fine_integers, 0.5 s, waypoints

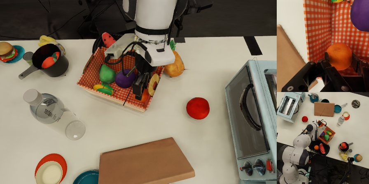R 553 -260 80, 26 -25 -93, -66 66 -36, 46. Camera 806 -366 631, -42 16 -89, 38 92 -2
55301,-26027,8007,-11293,27235,-5097,4636

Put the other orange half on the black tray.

47304,-22846,18825,-11210,27363,-4218,672
